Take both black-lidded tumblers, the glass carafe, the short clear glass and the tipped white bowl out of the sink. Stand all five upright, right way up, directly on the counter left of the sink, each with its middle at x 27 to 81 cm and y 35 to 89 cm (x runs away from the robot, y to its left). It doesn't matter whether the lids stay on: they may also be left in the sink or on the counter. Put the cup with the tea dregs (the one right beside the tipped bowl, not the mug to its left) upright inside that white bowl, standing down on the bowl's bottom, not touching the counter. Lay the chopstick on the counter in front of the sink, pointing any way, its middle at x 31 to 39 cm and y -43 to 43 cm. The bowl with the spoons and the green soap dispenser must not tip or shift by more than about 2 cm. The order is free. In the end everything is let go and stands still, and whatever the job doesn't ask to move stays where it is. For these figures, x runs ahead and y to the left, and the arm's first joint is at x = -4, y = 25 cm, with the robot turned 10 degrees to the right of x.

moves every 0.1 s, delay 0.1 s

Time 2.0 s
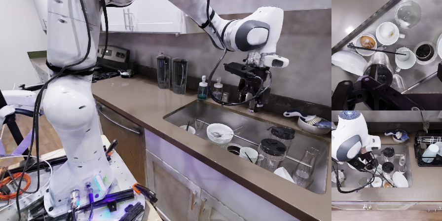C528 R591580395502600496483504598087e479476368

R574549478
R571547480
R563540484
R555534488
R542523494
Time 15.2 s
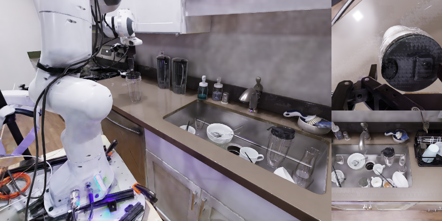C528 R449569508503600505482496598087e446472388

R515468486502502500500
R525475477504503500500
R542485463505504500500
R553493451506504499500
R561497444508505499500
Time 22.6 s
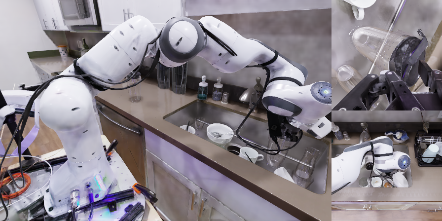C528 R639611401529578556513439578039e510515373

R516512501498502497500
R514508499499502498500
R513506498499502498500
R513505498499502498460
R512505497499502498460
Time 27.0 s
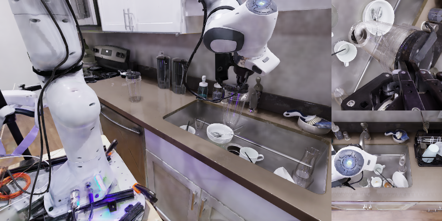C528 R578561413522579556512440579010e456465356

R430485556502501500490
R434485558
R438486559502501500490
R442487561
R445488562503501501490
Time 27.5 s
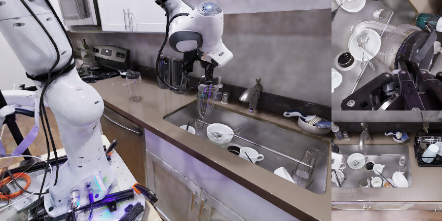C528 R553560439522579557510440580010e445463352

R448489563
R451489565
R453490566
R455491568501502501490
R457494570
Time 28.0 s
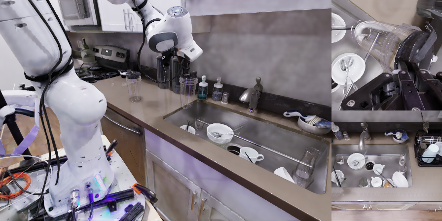C528 R530559464521579558509439579010e441463355

R459494572501502501490
R461493575502502501490
R462493577503502501490
R463493579503502502490
R464494579502502502490
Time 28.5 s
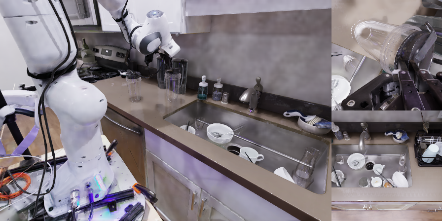C528 R509559490520579558506440580010e443464364

R466494579502503502490
R467494580502503502490
R471495576503504502490
R474496572502504502490
R483500560501504502490
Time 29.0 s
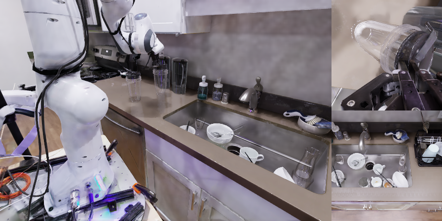C528 R489559517519578560505439579010e449468377

R491503551500504501490
R499508540499505500490
R504512533499505499490
R510513523499505499490
R514511516499505499490
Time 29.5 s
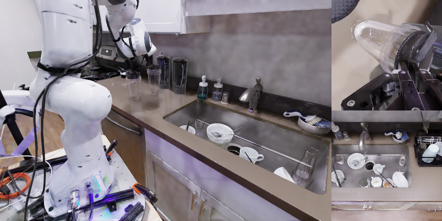C528 R478564533517578561506438578010e452473389

R517507510499505499490
R518504507500505499490
R518502504500504499490
R517502502499504499490
R517502502499504499490
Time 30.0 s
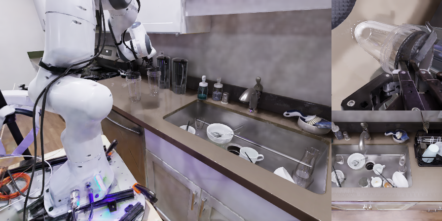C528 R478567535517578560507438578010e452476393

R516502502499504499490
R516502502499504499490
R516502501499504499490
R515502501499503499490
R511501500
R506501499
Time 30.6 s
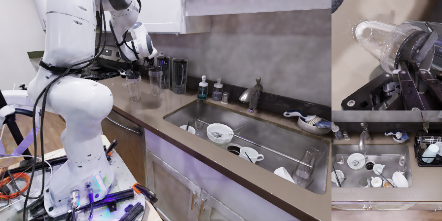C528 R481568536519578560508438578010e453476394

R501501499
R499501498
R499501498
R499501498
R499501498
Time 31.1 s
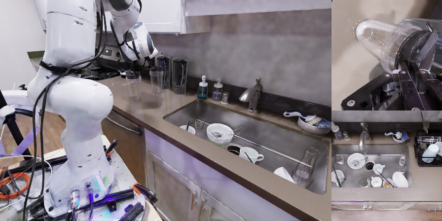C528 R482568536520578559508438578009e453476394

R499501498
R499501498
R499501498
R499501498
R499501498
R499501498
R499501498
R500501498
R500501498
R500501498
R500501498
R500501498500500500526
R500501498500500500526
R500501498500500500525
R499497501501500500516
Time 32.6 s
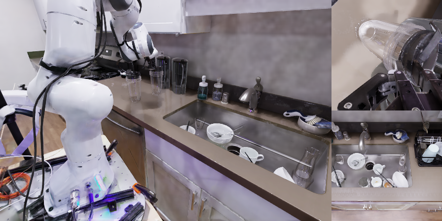C528 R482569535520579558509440579024e453476394

R500494502501500500506
R500493503
R500493503
R500494503
R500495503
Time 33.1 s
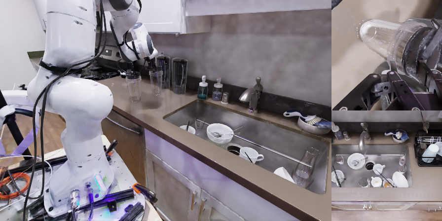C528 R482569535520579558508440579035e453476394

R500497502
hold
hold
R498495496
R497489492
R496479481
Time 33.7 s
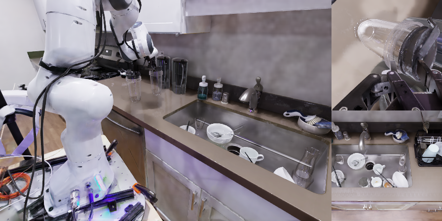C528 R482567536520578559508439579035e452476393

R495472470
R505478456498498500500
R515486445497496500500
R530499433496494499500
R541508424496493499500
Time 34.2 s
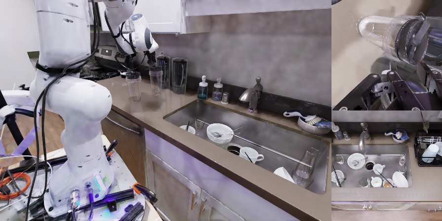C528 R484559527518578559509439578035e450471384

R546512421496493498500
R533509440498494498500
R534507440499493497500
R536508437499493498500
R543509429498492498500
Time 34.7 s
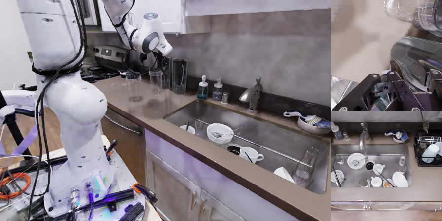C528 R500562505513581557505442581035e448466373

R550510422496491498500
R552509420496491498500
R552510422496491499500
R550511424497491499500
R550514427497491500500
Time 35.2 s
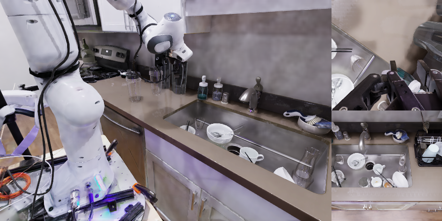C528 R521566477508583555497445584035e446464364

R551515429497491500500
R553517431498492500500
R555518433498492500500
R557520437498492500500
R561522440498492500500
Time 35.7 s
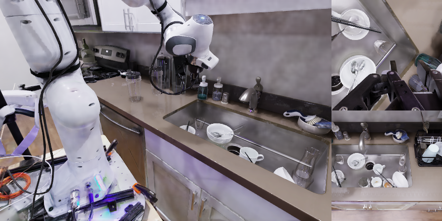C528 R541571449503585552491448585035e450464360

R564524441497492500500
R567526441497491500500
R568528440496491500500
R569528439496491500500
R570529439496491500500
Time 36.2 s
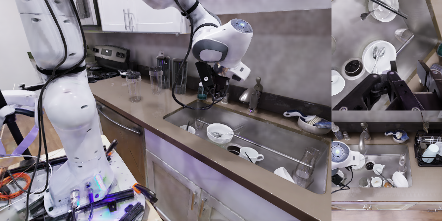C528 R562578425498586551485450585035e462467361

R570529438495491500500
R571530437495491500500
R571530437495491500500
R571530436495490500500
R571531436495490500500
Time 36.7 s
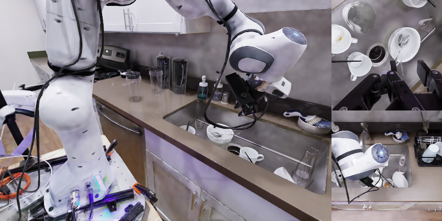C528 R584585401494588547478453585035e480476362

R572533436495490501500
R572535436495490501500
R567541441495491501500
R563548446496492500500
R554560456496493500500
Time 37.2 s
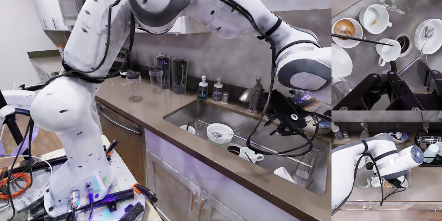C528 R607594378490589544472455585035e500493359

R548569464497494500500
R539569475498495500500
R532564482498496500500
R525549488499497499500
R520535491499497499500
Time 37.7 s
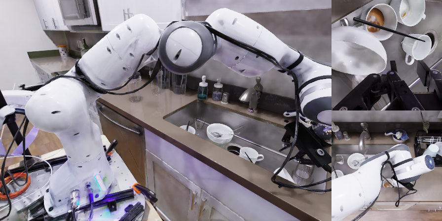C528 R619616367488590542470457585035e514516354

R514520494
R510510496
R507506497
R504504497
R503505497
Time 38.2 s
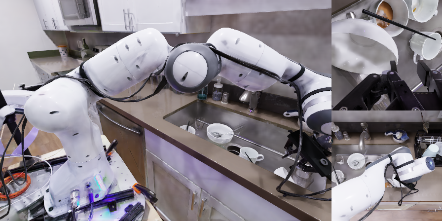C528 R623621366488590541468457584035e517526352

R502506496
R501506497
R500504498
hold
hold
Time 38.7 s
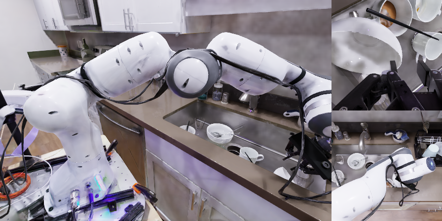C528 R624623365488590541467457584035e517528351

R499498501
R499498501
hold
hold
hold
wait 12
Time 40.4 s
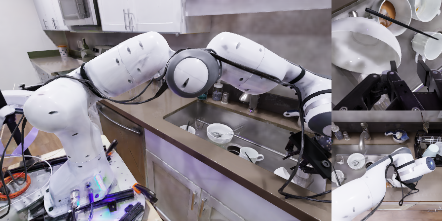C528 R624622365487590541467457584035e517528351

hold
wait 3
R501506502
R501511504
R501519508501501500500
R503526511
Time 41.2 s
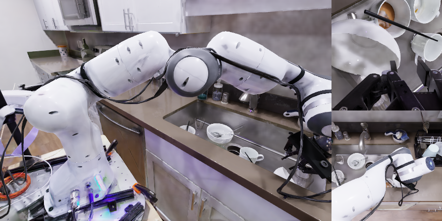C528 R623623366486590541468457584035e517528351

R505528511
R507528510
R508525509
R508523509
R508522509
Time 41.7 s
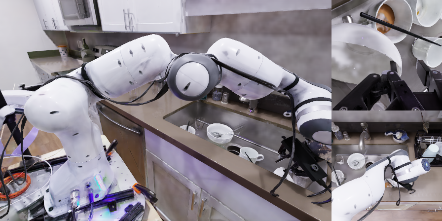C528 R621630369485590541468457584035e518530353

R508522509501502498500
R508521509501502498500
R508520508501502498500
R510515506501502498500
R511511504501503497500
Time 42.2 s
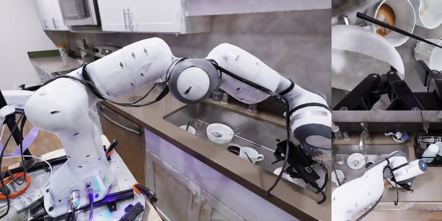C528 R620636371484590540468456584035e518533354

R512508503501503497500
R512507503501502497500
R511507503501502497500
R511507503501502497500
R510506503501502498464
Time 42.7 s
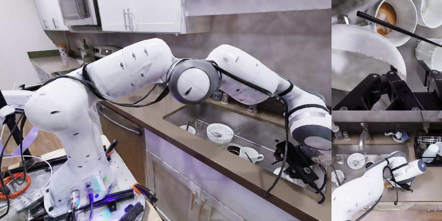C528 R620637372485590540468457584035e518533354

R507505503501501499464
R505503502501501499467
R504501500501500499477
R502499499501500500488
R501497497500500500492
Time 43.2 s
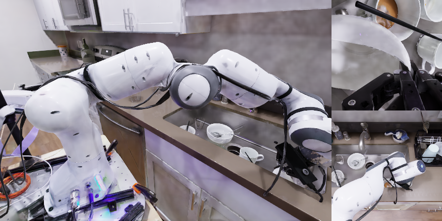C528 R622639373487590541469457584006e518536354

R500496497500500500494
R499496498500500500494
R499496498500500500494
R499496498
R499496498
R498496499
R498496499
R498497499
R497498500
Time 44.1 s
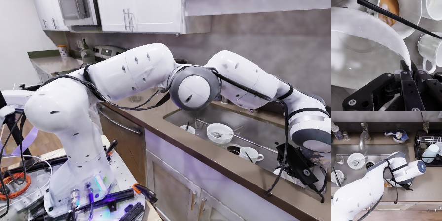C528 R623639373488590542469457585005e518537354

R497499500
R496500500
R496500501
R497501501
R498501501
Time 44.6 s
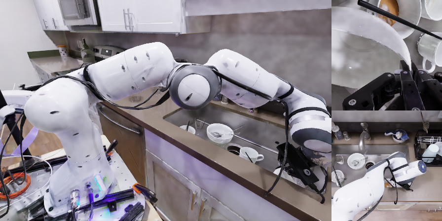C528 R623638372488590542469456585005e518536353

R499501502
R499501502
hold
hold
hold
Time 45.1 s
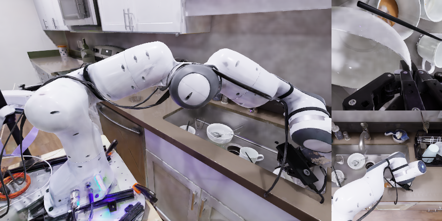C528 R622638372487590542469456584005e518535354

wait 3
R500493501
R500486502
R500474504
R499464506
R495457507
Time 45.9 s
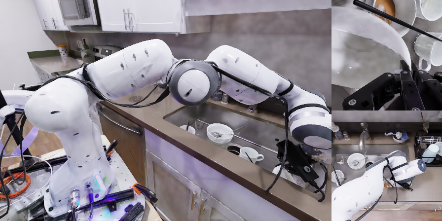C528 R623634373488590542468457584005e518532354

R491454508
R482446511
R474439513500501503494
R463438519499500499494
R455440524498499495494
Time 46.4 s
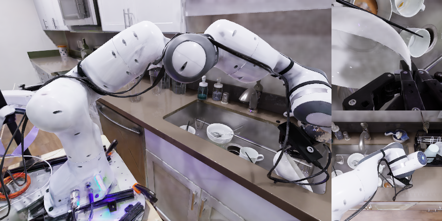C528 R621617378489590542466457584005e514517357

R450453528495498485494
R457470520496498485494
R447483521495496481494
R438496520494495477494
R439492526494494470494
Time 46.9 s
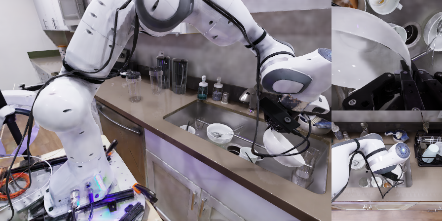C528 R610601390505593538454469583005e497491364

R436485533494493467494
R433481535494493466494
R441479530494493468494
R456481516494495476494
R475482507496496481494
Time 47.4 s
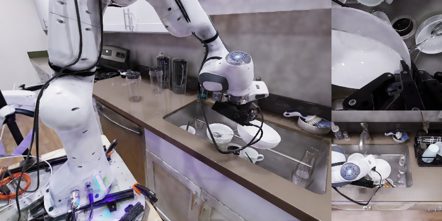C528 R587599406538586534438496579005e477475367

R488484504497496484494
R497486503498497487494
R483487519500489491494
R468485537501480495494
R453485550502473497494
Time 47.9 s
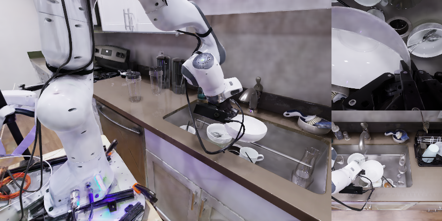C528 R574598410547582534431510571005e470471367

R441484557504469498494
R435485557504468498494
R433485556504468498494
R434485556504468498494
R435486558504468499494
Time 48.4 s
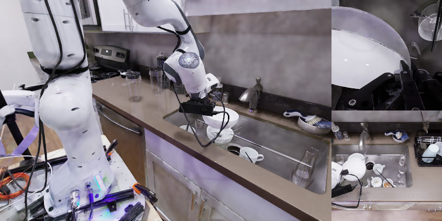C528 R548598428530582549408510539005e459467366

R438486562504468499494
R441486565504468499494
R445487570505471499494
R448487574505474499494
R451488578505475500494
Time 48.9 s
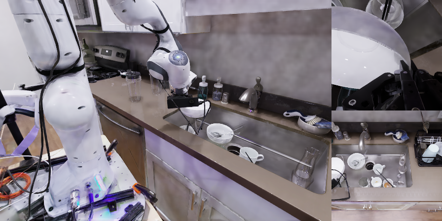C528 R519598448507582557400510498005e451465366

R454489583505476500494
R458490588505477501494
R461493591505478502494
R466496588504480503494
R471498584504482504494
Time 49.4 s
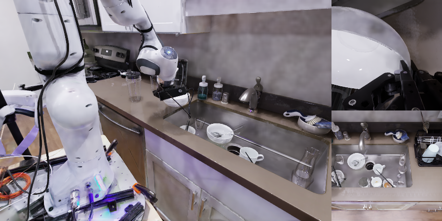C528 R496597471489582556407512464005e451466371

R480503575504488504494
R486507567504493505494
R494513557504498504494
R499518551503501504494
R506518542503503502494
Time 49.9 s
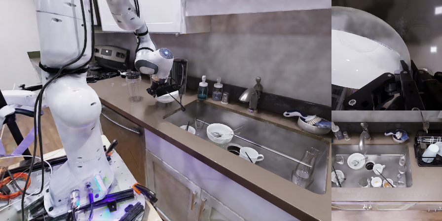C528 R483601487477582553415510448005e457470380

R510515536504504502494
R513512531504504501494
R514508529505504501494
R514502528505504501494
R514499527504504502494
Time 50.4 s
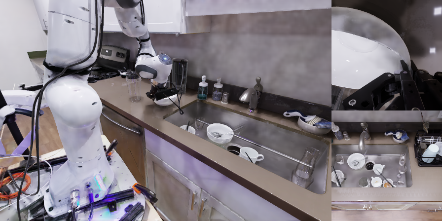C528 R482607491477582552415510448006e462474386

R513499525504504502494
R513499524504504502494
R513499523504504502494
R513499523504504502494
R512499522503503502494
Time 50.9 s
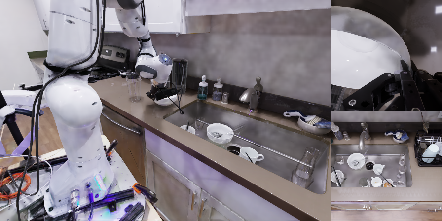C528 R482608492477581554415510449006e463475387

R510499518503503501494
R508498513
R505498507
R502498502
R500498499
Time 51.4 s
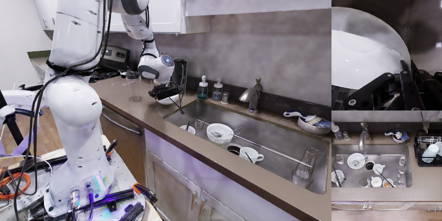C528 R485608498478579556413510452006e466478389

R499498497
R499498497
R499498497
R499498497
R499498497
R499498497
R498498497
R498498497
R499498497
R499498497
R499498497
R499498498
R499498498
